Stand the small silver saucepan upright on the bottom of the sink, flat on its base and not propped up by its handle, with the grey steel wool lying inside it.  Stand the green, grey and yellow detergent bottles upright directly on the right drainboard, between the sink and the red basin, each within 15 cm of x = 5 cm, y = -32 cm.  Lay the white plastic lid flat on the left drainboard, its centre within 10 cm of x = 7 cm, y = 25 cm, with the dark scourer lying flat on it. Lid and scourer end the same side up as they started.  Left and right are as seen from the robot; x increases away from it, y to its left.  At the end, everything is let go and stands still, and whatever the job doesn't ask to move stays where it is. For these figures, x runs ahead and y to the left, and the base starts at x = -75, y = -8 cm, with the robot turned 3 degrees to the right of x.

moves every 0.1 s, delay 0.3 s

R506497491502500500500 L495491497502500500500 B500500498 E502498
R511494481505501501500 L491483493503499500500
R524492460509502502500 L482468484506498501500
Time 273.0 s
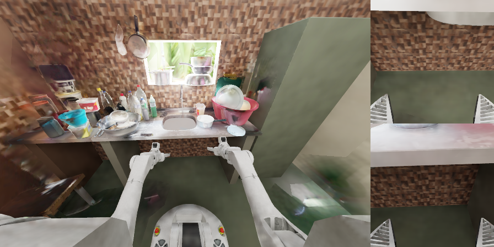C530 R563656414501561579600499500119e553603264 L450667408501567574600497500119e438603262 E500530

R530489444512503503500 L477456477508498501500
R534491435513503503500 L473452473509498501493
R532491433513502503500 L474453472509498501493
R534491433512503505500 L474452473510498501494
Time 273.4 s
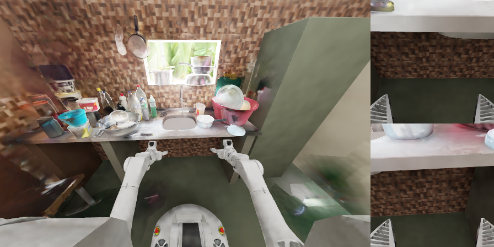C530 R570651405502552585600500498119e555604250 L444655405499561579600498502119e437604256 E500530

R535491434510504508500 L474451474510498501500
R537492436508505513500 L474449474510498501495
R538491438507505516500 L475449475510498501500
R539491441504506521490 L476449475510498502495
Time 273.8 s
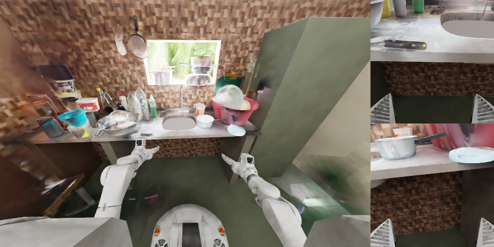C530 R584644380503535594600507494119e556601220 L433634395496549587600499505111e434604239 E500530

R540492443502506525490 L476449475510498501500
R536495449500504526490 L476449476510498501500
R533497455499504527495 L476449477510498501500
R529497461497503527492 L483462482508499501500
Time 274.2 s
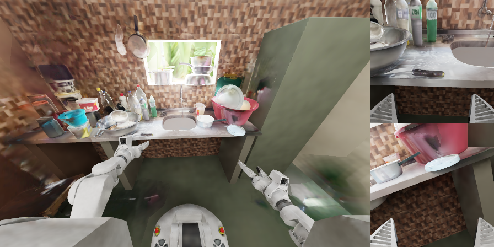C530 R601639357502526597593534488111e555594205 L421612385492535593600500509104e433601226 E500530

R528499464496503527495e525495490 L489474487505499501500
R526499467496502527492 L495488493
R528501467496502526494 L499496498
R528500467496502526492
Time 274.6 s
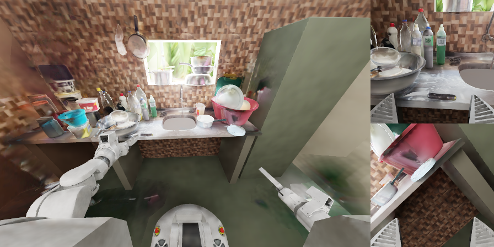C530 R615635339498526596572568483100e560591199 L412595377489524597599501512104e434599216 E500530

R528500467496502527495
R528499468496502527492
R529499469496502526494
R522499477497502519495
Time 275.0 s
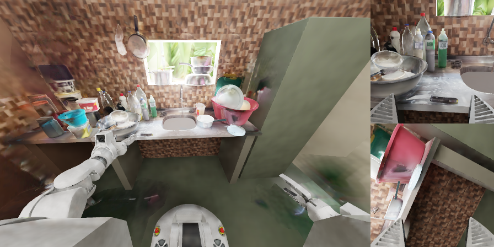C530 R627634326491528596539589478089e573590198 L411592376488522597599501512104e434598215 E500530

R516500484497501513500
R508500491498500507500e516487493
R504500496e508490492
R501501497
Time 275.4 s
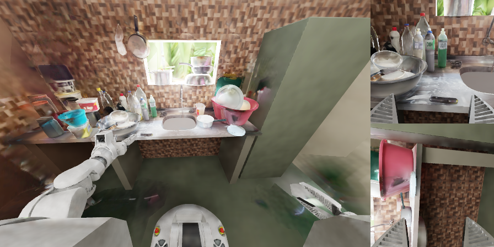C530 R636633316485527595508596474081e586587200 L411592376488522597599501512104e434598215 E500530

hold
hold
hold
hold
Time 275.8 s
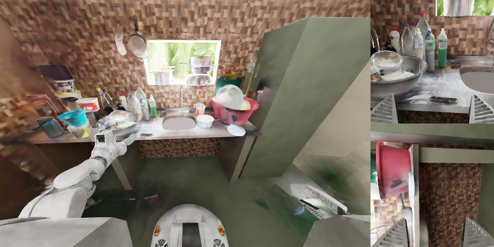C530 R638633314483528594505596472080e590584198 L411592376488522597599501512104e434598215 E500530

hold
B505501499
B510502500
B515502500
B519503500
B521503500
B521504500
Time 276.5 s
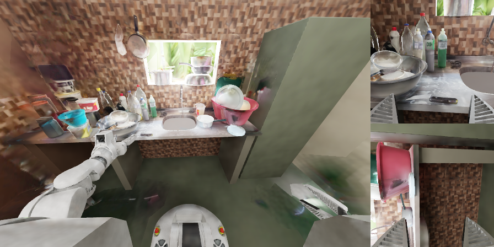C530 R638633314484528595504596472080e590584199 L411592377488522597599501512104e434598216 E500530

B522504500
B522505500
B522505500
B522505500
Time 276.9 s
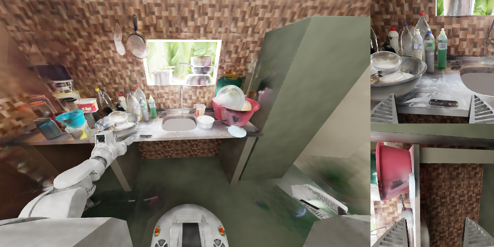C530 R638633315483528595505596472080e591585200 L411593377488522597599501512104e434599216 E500530

B522505501
B522505501
B522505500
B522505500
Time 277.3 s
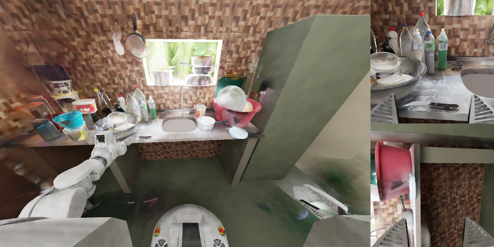C530 R639631314482528594505596472080e593582198 L411591374487522597599501513104e436597213 E500530

B522505500
B522505500
B522505500
B522505500
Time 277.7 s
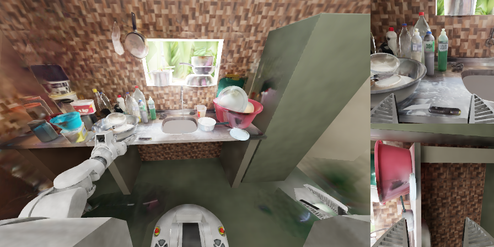C531 R639633313483528594505596472080e592584197 L412592374488522597599501513104e436598213 E500530

B522505500
B522505500
B522505501
B522505501
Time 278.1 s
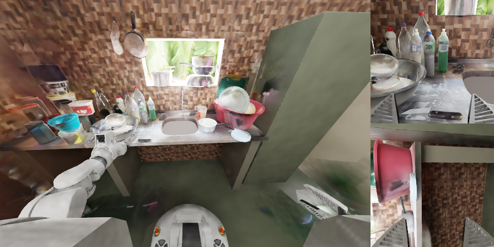C530 R636634313483528595505596472080e589585198 L410594375488522597599501512104e433600214 E500530

B522505500
B522505500
B522505501
B522505500
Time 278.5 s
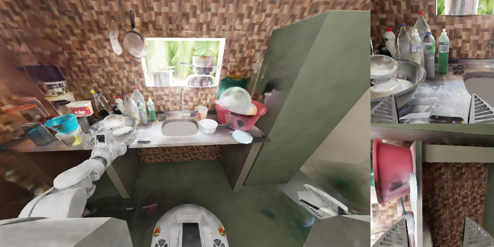C531 R636634315483528594505596472080e590585199 L409594375487522597599501513104e433599215 E500530

B522505501
B522505501
B522504500
B522504500
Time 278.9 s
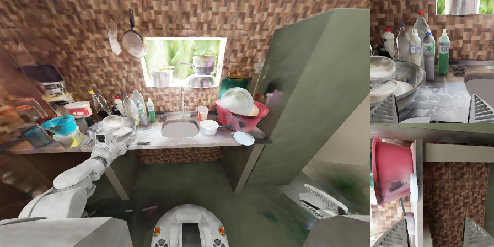C531 R638636311484528595504596472080e589587195 L411596375489522597599501511104e433602213 E500530

B522505500
B522505501
B522505501
B522505500
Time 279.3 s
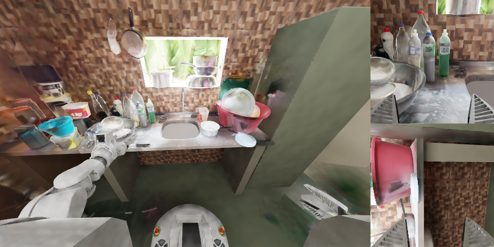C530 R641636317483528594505596472080e594587201 L414596378488522597599501512104e438602217 E500530

B522505500
B522505500
B522505500
B522505501
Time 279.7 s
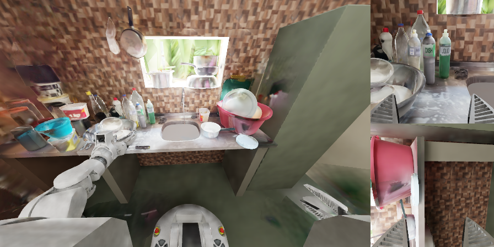C530 R639631313483528595504596472080e592583197 L413591375488522597599501512104e436597214 E500530

B522505501
B522505500
B522505500
B522505501
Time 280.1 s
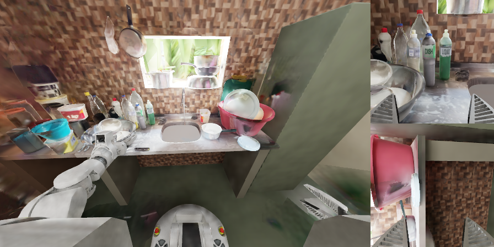C530 R639630316483528594505596472080e592581200 L412590377488522597599501513104e435596216 E500530

B522505501
B522505500
B522505500
B522505500
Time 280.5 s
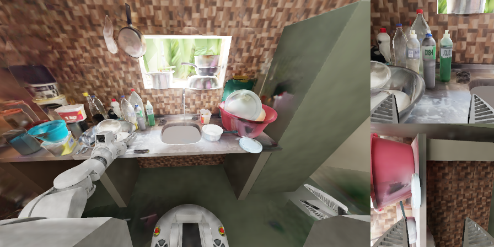C530 R638632314483528594505596472080e591583198 L411592375487522597599501513104e435597214 E500530

B522505501
B522505501
B522504500
B522504500
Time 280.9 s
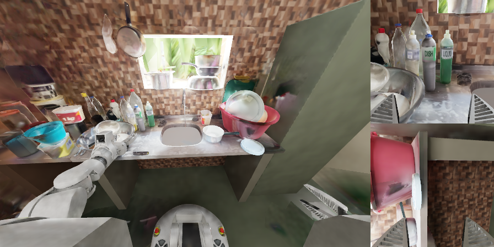C530 R642629317482528594505596472080e596580201 L415589377487522597599501513104e439595216 E500530

B522505500
B522505500
B522505500
B522505501
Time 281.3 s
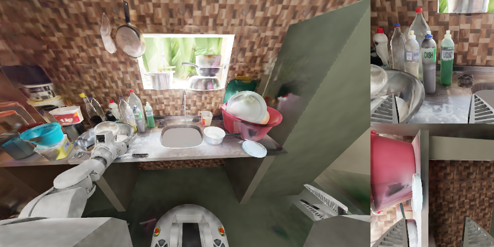C530 R638633317483528594505596472080e591585201 L411593378488522597599501513104e435599217 E500530

B522505501
B522505500
B522505500
B522505501
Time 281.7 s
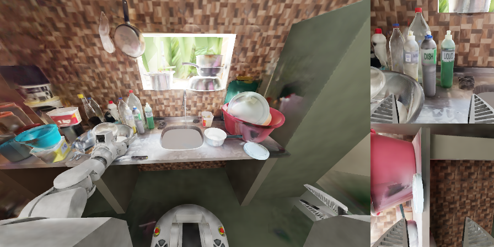C530 R640635313482528594505596472080e594587197 L413595373487522597599501513104e438601212 E500530

B522505500
B522505500
B522505501
B522505501
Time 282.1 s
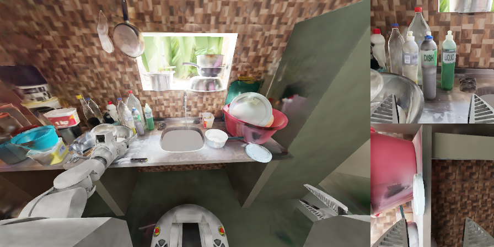C530 R638633317483528594505596472080e591584201 L410593377488522597599501513104e434599216 E500530

B522505500
B522505500
B522505500
B522505500
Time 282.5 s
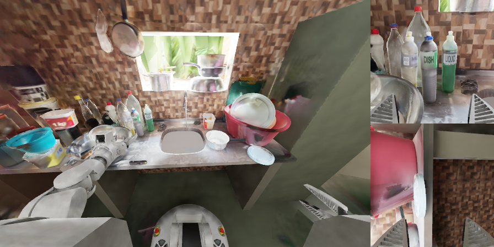C530 R637631312484528595504596472080e589583196 L410591375488522597599501512104e433597214 E500530

B522505501
B522504501
B522504500
B522504500
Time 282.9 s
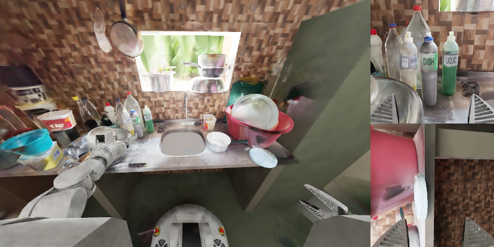C530 R641636316483528594505596472080e594588200 L414596377488522597599501512104e438602216 E500530

B522505500
B522505500
B522505501
B522505501
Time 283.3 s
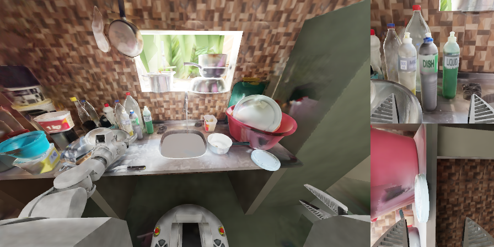C530 R637633314483528595505596472080e590584198 L410593375488522597599501512104e433598214 E500530

B522505501
B522505500
B522505500
B522505500
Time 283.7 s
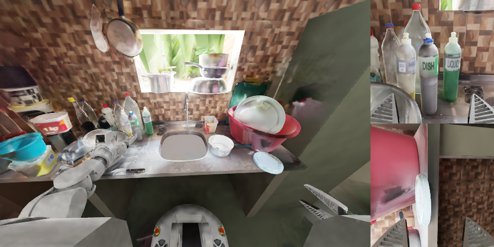C530 R637632317483528594505596472080e590583201 L409592377487522597599501513104e434598216 E500530

B522505500
B522505501
B522505501
B522505500
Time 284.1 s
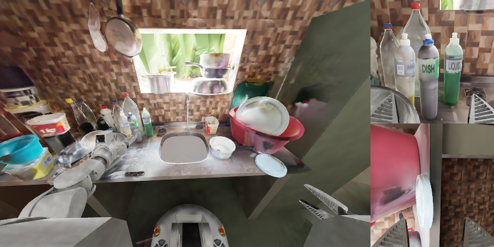C532 R639635311483528595505596472080e591586195 L412595372488522597599501512104e435601211 E500530

B522505500
B522505500
B522505501
B522505501
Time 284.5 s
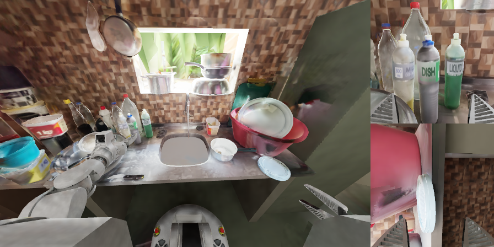C530 R638633316483528595505596472080e590585200 L411593377488522597599501512104e434599216 E500530

B522505500
B522505500
B517504500
B512503500
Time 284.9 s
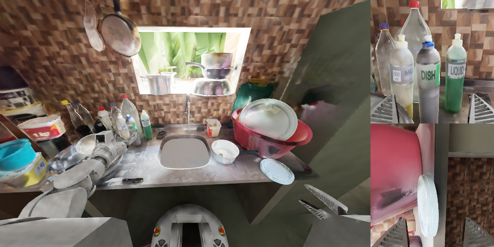C530 R639632318481528594505596473080e594583201 L411592375486522596599501514104e438598214 E500530

B508503500
B505503501
hold
hold
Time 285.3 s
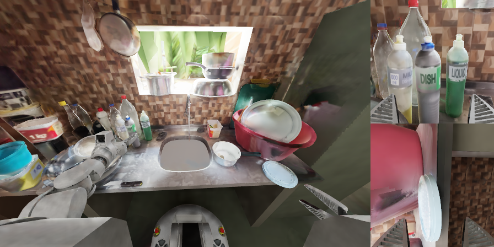C530 R639634314482528594505596472080e593585198 L412594374487522597599501513104e436600213 E500530

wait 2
R498503505504500500491
R497505509508500501491
R494508520513501502478
R492509529516501502482e502517528
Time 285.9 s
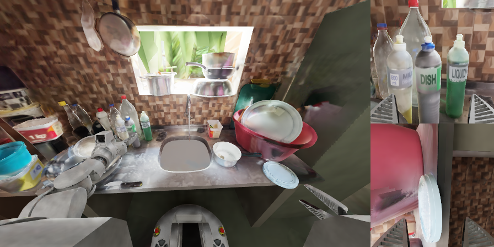C530 R639634314482527595505596474077e593586198 L412594373487522597599501513104e436600213 E500530

R494504533510500502486e504512524
R499500531503500500494
R499497519501500499460
R499498508501500500460
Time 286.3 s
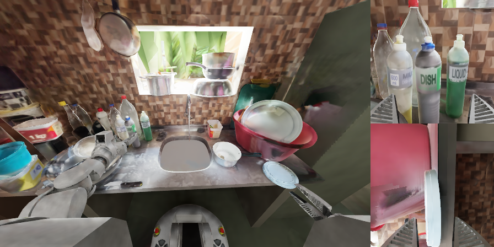C530 R635637322482510598501599490050e592591205 L412594373487522597599501513104e436600213 E500530

R499499502500500500475
R499500501500500500477
R499500501500500500477
R500500500500500500477
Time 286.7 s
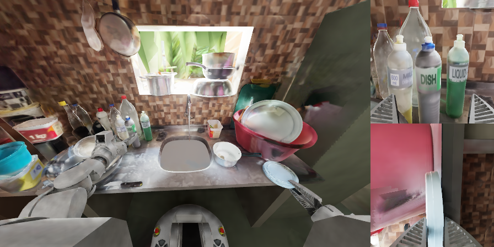C530 R635637328482509598502600492023e592593209 L412594373487522597599501513104e436600213 E500530

R500493497
R501486494
R502482491
R501483490
R500490493
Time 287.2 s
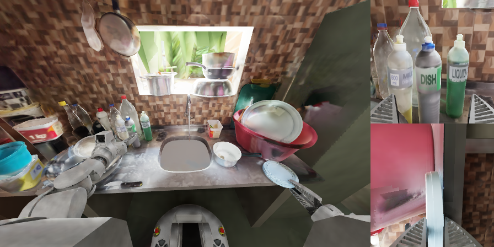C530 R635635327482509598502600492023e592592208 L412594373487522597599501513104e436600213 E500530

R499497496
hold
hold
hold
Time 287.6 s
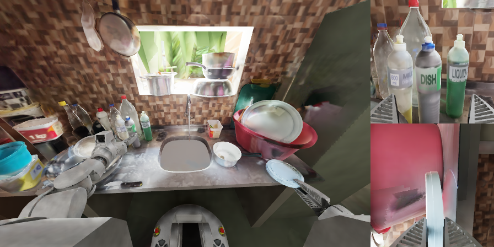C530 R636630325482509598502600492023e592591205 L412594373487522597599501513104e436600213 E500530

R490498495500498500490
R479498491500495500490
R459498482499491500490
R441499476498487500490
R433499476498486500490
R432500480498486499490e494482474
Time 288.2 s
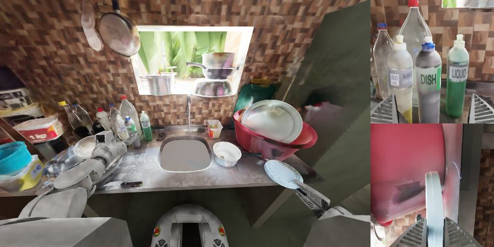C530 R630629322478508597503600492023e591589202 L412594373487522597599501513104e436600213 E500530

R431500486498486499490e495483478
R433500490498486499490
R432501494498486499490
R431502496498486498490
